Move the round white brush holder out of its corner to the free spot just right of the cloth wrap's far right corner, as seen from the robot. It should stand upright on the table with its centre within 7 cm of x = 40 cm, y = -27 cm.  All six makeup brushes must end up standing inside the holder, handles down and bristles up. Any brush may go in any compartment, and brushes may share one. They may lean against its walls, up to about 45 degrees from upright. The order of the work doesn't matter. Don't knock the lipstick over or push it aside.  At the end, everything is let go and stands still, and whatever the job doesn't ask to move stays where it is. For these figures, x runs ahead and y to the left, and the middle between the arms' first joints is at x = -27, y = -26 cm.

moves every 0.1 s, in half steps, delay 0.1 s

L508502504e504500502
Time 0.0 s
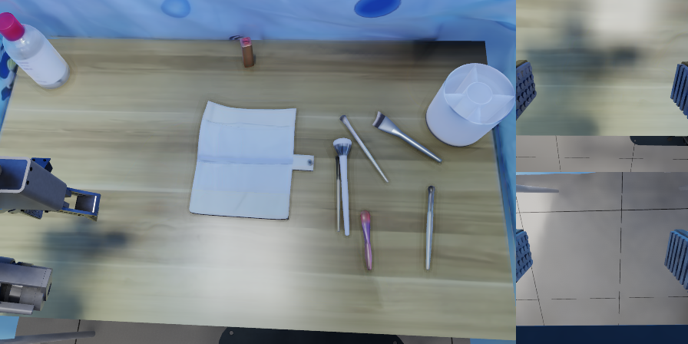C570 R628662283497600499508501600083e676621247 L415662290500600500600500495082e394643263

L539504514500502496500e517498509
L573510522496504492500e531494518
L608514528494504492500e548490525
L634516530494506492500e562484530
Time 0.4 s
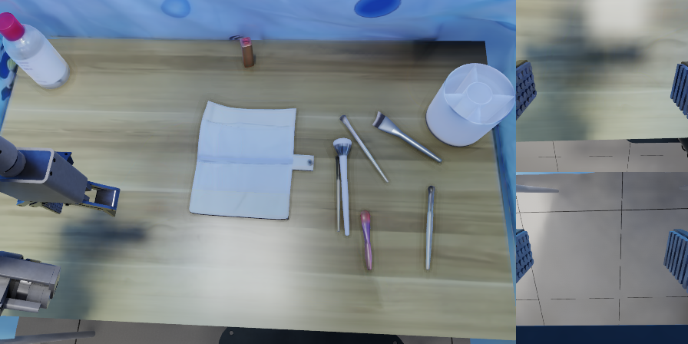C570 R628662283497600499508501600082e676621247 L425664293503600497600497493082e398642265

L660520531492506492500e576478536
L674524524492504494500e584472535
L685528517494504496500e594466535
L693532511494500500500e604460532
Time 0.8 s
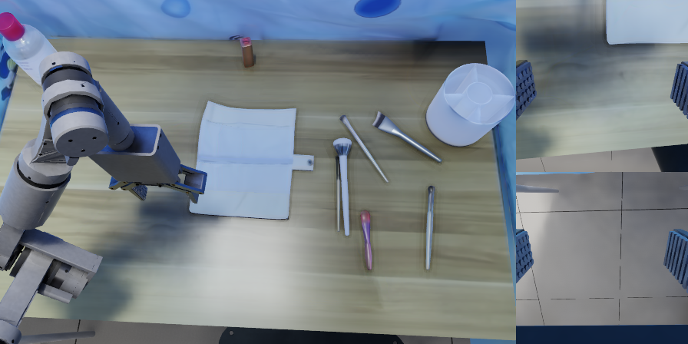C570 R628662283497600499508501600082e676621247 L459669299507599490599492491082e414637272

L685536507498496504500e608454526
L683540507504494504500e611448520
L669544512508490506500e611444512
L651542521514488507500e612442504
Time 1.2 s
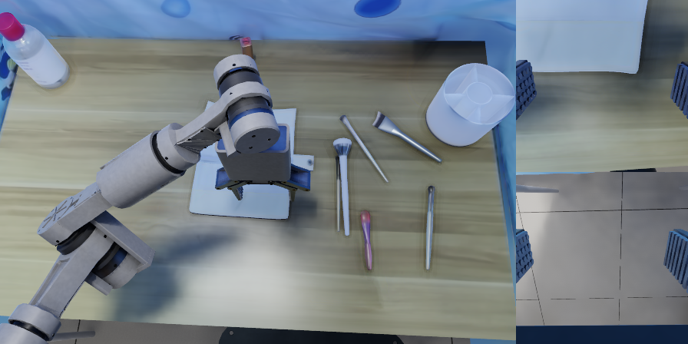C570 R628662283497600499508501600082e676621247 L503680301505599490600494497082e439626277

L634536532520486507500e608442494
L617528545526484504500e599442486
L603516556530484502500e593444481
L588504565532486500500e585448475
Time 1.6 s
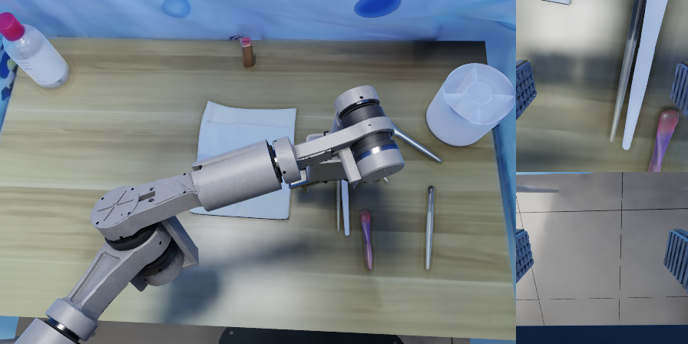C570 R628662283497600499508501600082e676621247 L525686309502600505600497508082e457616276

L576490570532488498500e575454474
L564480566530488496500e565460472
L551474557526492497500e551468475
L538478540518496497500e537478480
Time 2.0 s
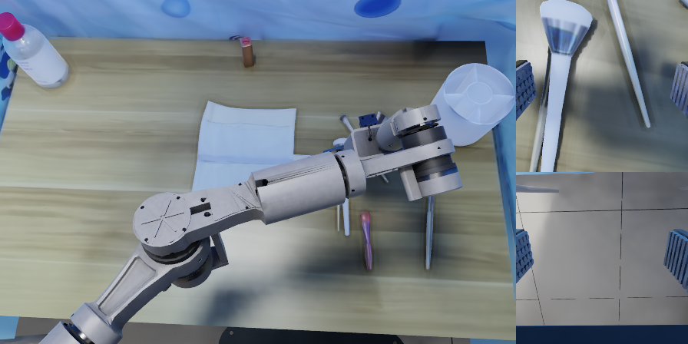C570 R628662283497600499508501600082e676621247 L541684325502596529598493517082e472606271

L525484525512498497500e521488487
L511490509e508500494
L506496500e504508494
L506500500
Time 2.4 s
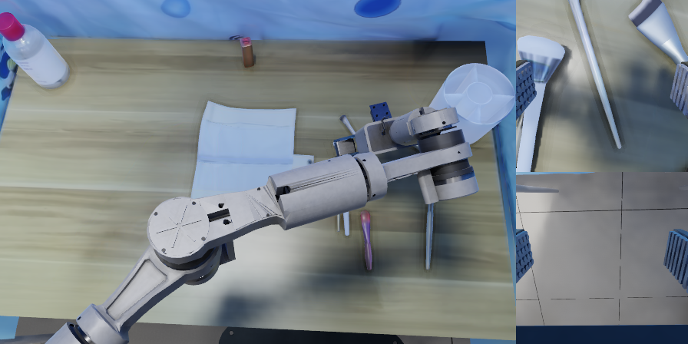C570 R628662283497600499508501600082e676621247 L543682328502594534598491519082e475603270

L508500500
L506498500
L506498498e502510496
L504500498e504510494
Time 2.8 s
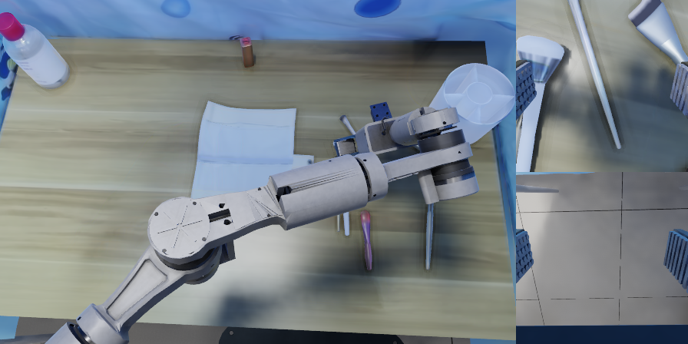C570 R628662283497600499508501600082e676621247 L543681329502594534598491519082e475603270

hold
hold
hold
hold
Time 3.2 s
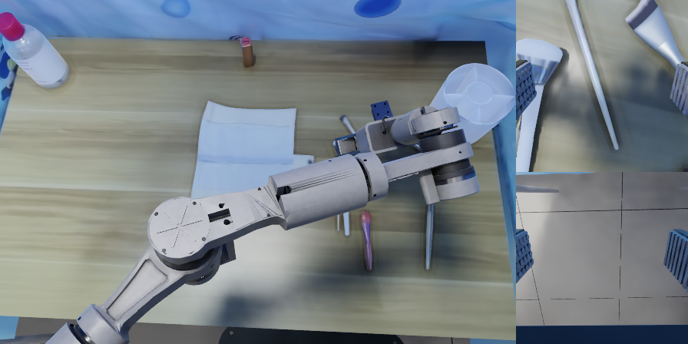C570 R628662283497600499508501600082e676621247 L544681328503594534598491519082e475603270

L502502498500500500460
L502502498500500500460
L502502498500500500460
L504502496500500500477
L502500496
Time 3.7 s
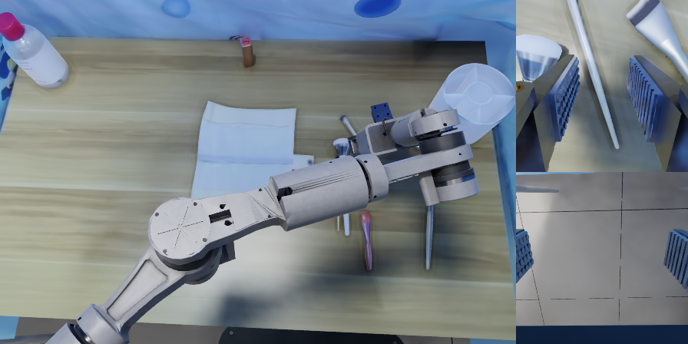C570 R628662283497600499508501600082e676621247 L544682328502594534598491519029e475603270

L502500496
L502502496e500484504
L502502496e500480506
L500500500
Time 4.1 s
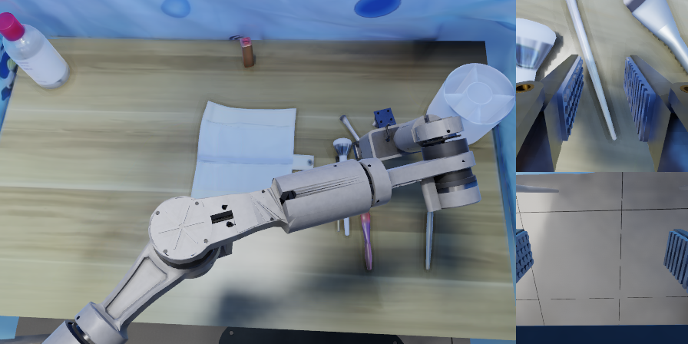C570 R628662283497600499508501600082e676621247 L545683325503594533598491518028e476602270

L500502500
L502504498
L502504498
L500504498
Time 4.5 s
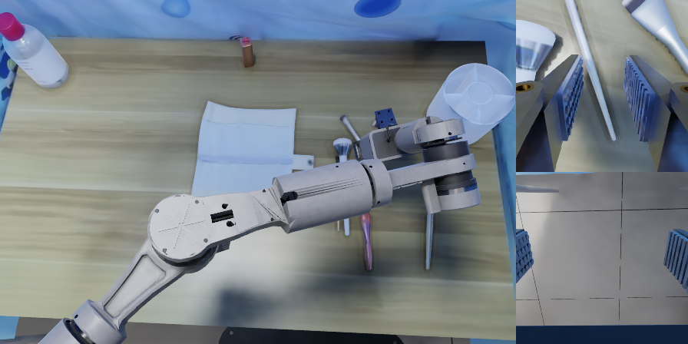C570 R628662283497600499508501600082e676621247 L545683326503594534598491518028e476600270

L500504498e498484504
L500504498e500482506
L496502502
hold
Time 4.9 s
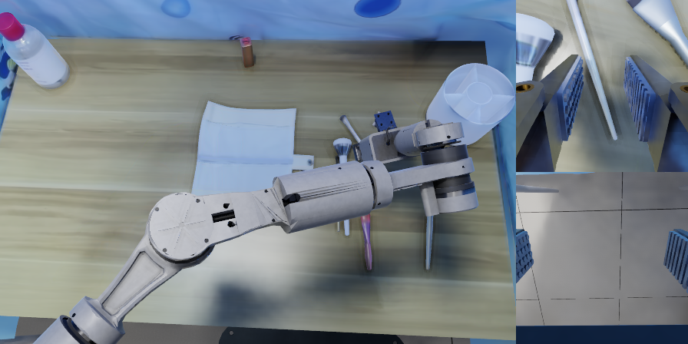C570 R628662283497600499508501600082e676621247 L545684325503594534598491518028e476599271

L500502500
L500504500
L500504498
L500504498e500486502
L500506500e500484504
L496502504
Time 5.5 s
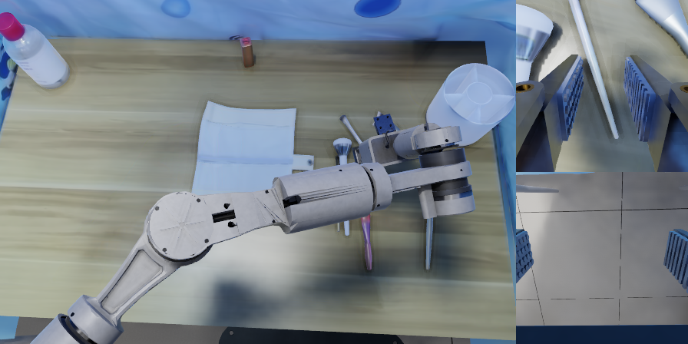C570 R628662283497600499508501600082e676621247 L545685324503594533598491518028e476598271

L498504500
L498504500
L498504500
L498506500
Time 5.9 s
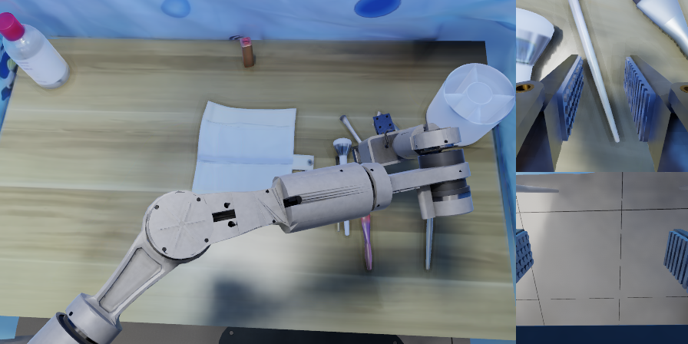C570 R628662283497600499508501600082e676621247 L545686325503594534598491518028e475597271

L500506500
L500506498
L500504500e502486502
L498504500e502486502
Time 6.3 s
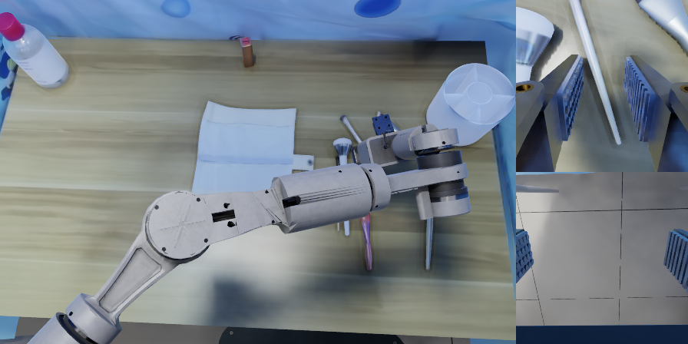C570 R628662283497600499508501600082e676621247 L545687324503594533598491518028e475597271

L494504502
L498504500
L500506500
hold
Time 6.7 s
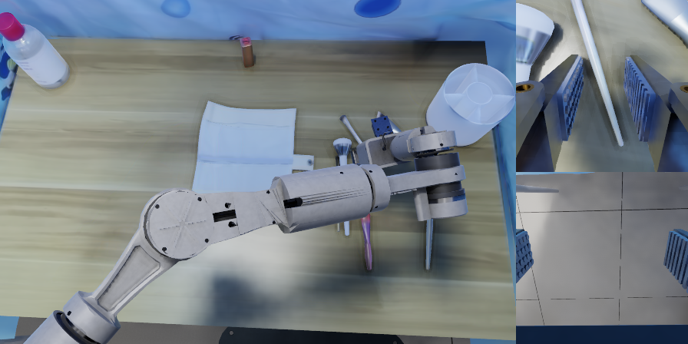C570 R628662283497600499508501600082e676621247 L545687325503594534598491518028e475596271

L500504500
hold
L500504500e502490500
L500506500e502488500
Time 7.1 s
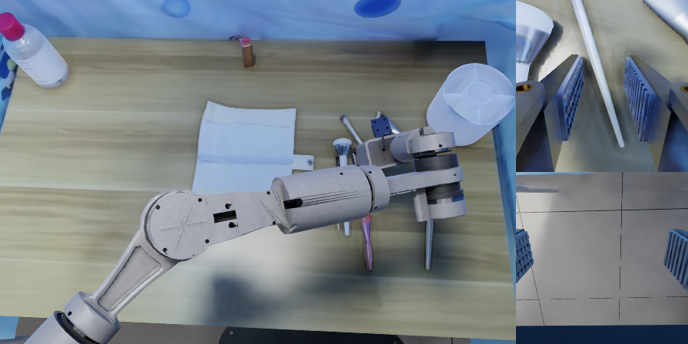C570 R628662283497600499508501600082e676621247 L545689324503594533598491519028e476596271

L498504502
L498504500
L498506500
L500506500
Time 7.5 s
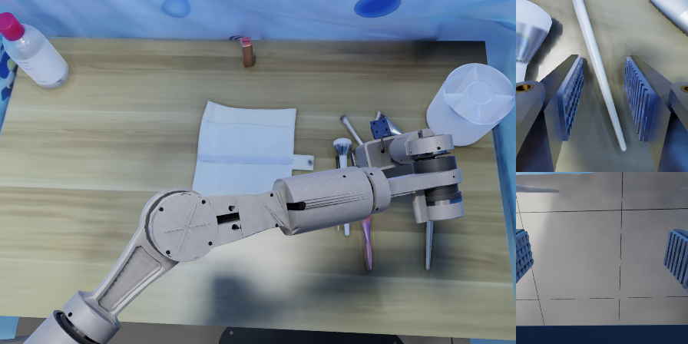C570 R628662283497600499508501600082e676621247 L545689324503594534598491518028e476596271

L500504500
L500504500
L500506500
L500500500
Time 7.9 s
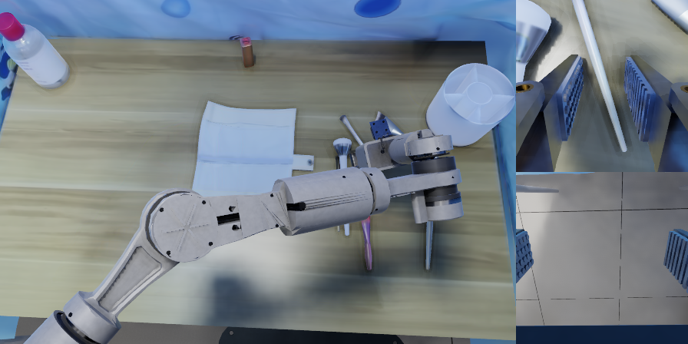C570 R628662283497600499508501600082e676621247 L545690324503594534598491518028e476596271

L500500500
L500500500
L500498498
L498498498
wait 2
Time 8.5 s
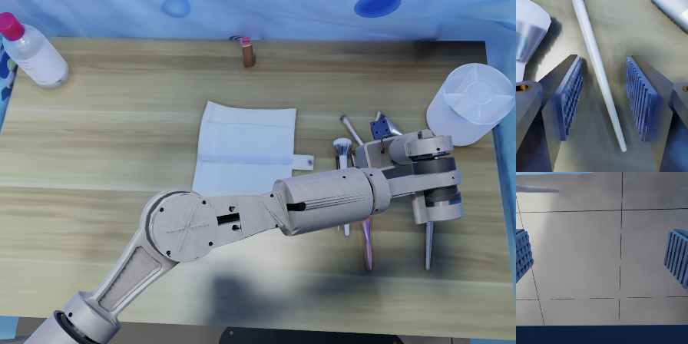C570 R628662283497600499508501600082e676621247 L545690324503594534598491518029e476596271

L500500500500500500471
L500500500500500500471
L500500500500500500483
hold
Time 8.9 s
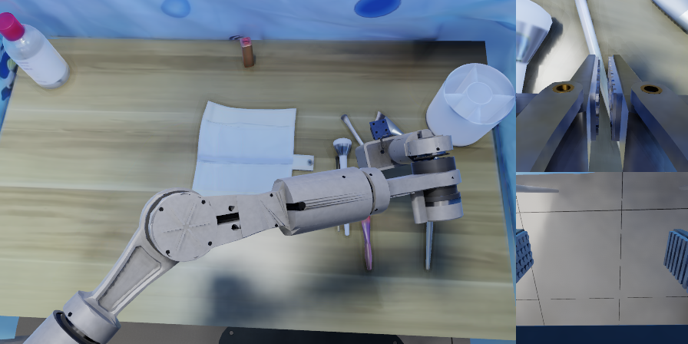C570 R628662283497600499508501600082e676621247 L544690324503594534598491518005e476596271

hold
L500500500500500500496
L502490492
L503480486
L507474478500510500496
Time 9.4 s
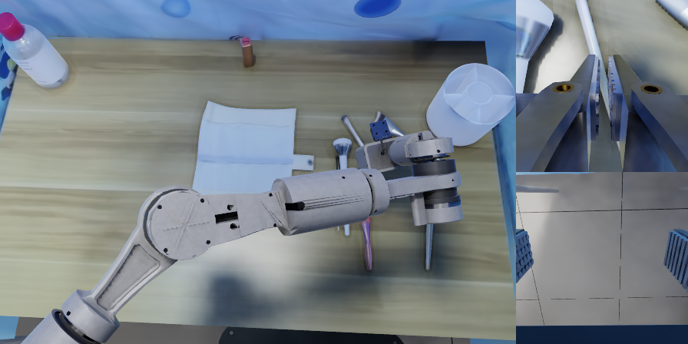C570 R628662283497600499508501600082e676621247 L544688323502594534598491518005e475594272

L508472469500520500496
L510470461500524498496
L511466455500524498496
L513462451500524500496
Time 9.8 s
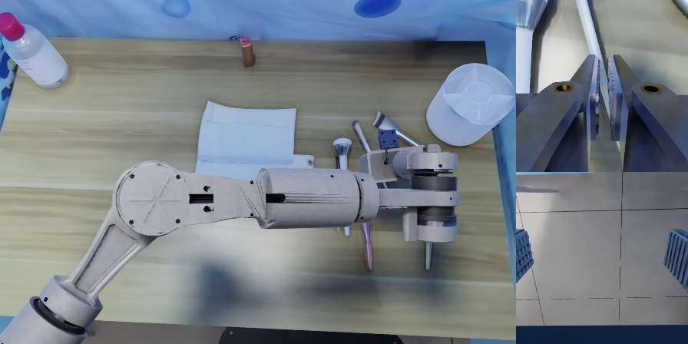C570 R628662283497600499508501600082e676621247 L546682314508594533600491502005e470587276

L513462447500524500496
L515460441500524500496
L516458437500524500496e494456504
L512474463500514500496e498468500
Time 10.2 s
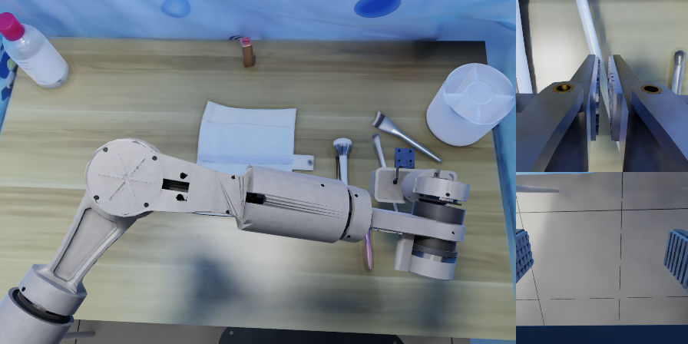C570 R628662283497600499508501600082e676621247 L549675303513594531599491487005e467582278

L502490492
hold
hold
hold
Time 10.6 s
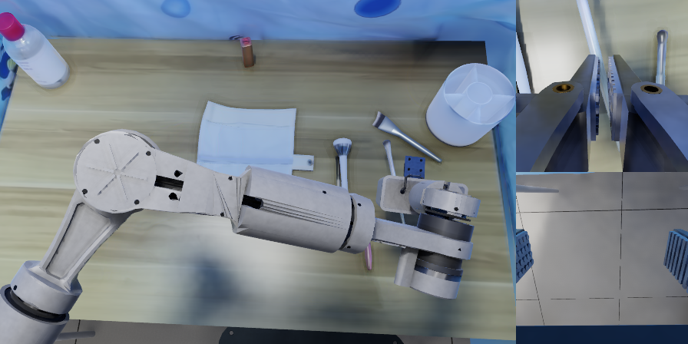C570 R628662283497600499508501600082e676621247 L551673300515594530598490482005e468578278

hold
L503506490500504500496
L507510480500506500496
L505512478500506500496
L505514482500506500496
L503516482500506500496
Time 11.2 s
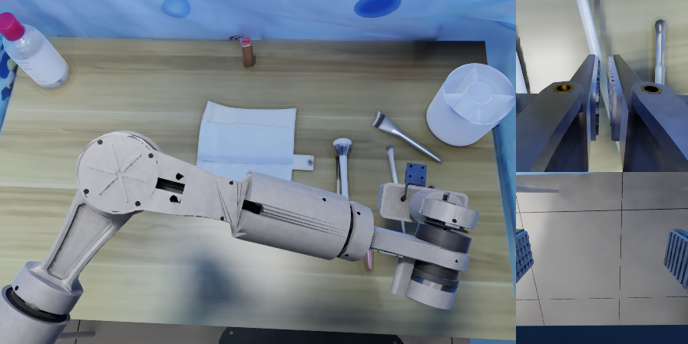C570 R628662283497600499508501600082e676621247 L551674297516594530597490479005e468579278

L503516482
L503518482500504500496
L503518484500506500496
L503518484
